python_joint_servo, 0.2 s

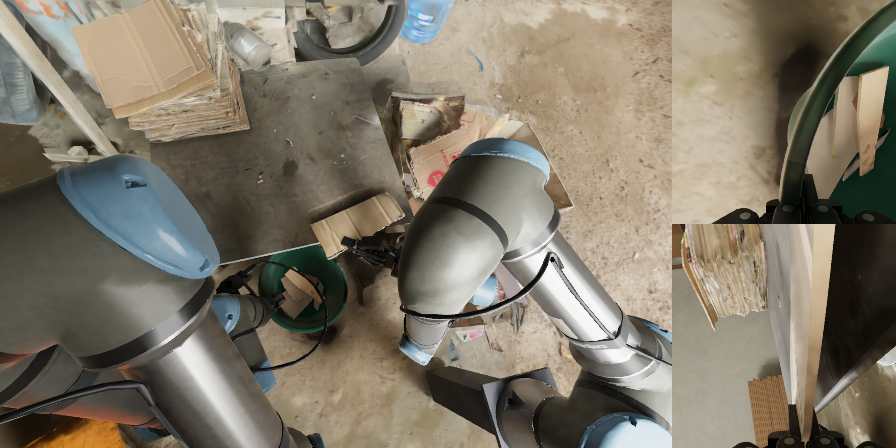R joints -49 -158 -133 103 108 95, 424 -1 470, 52 84 -16, -19 -6 -98, 4. L joints -73 -140 -151 20 77 -10, 327 199 260, 7 -23 -97, 44 -87 24, 3. Camera 258 120 1139, 30 -15 -94, -19 -98 9
right.servo_j([-0.849, -2.759, -2.323, 1.796, 1.879, 1.662])
right.gripper.move(0.004)
left.servo_j([-1.275, -2.449, -2.628, 0.341, 1.336, -0.166])
left.gripper.move(0.003)

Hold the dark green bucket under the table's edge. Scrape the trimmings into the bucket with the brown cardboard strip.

right.servo_j([-0.844, -2.872, -2.235, 1.920, 1.870, 1.605])
right.gripper.move(0.000)
left.servo_j([-1.244, -2.485, -2.612, 0.347, 1.338, -0.116])
left.gripper.move(0.000)
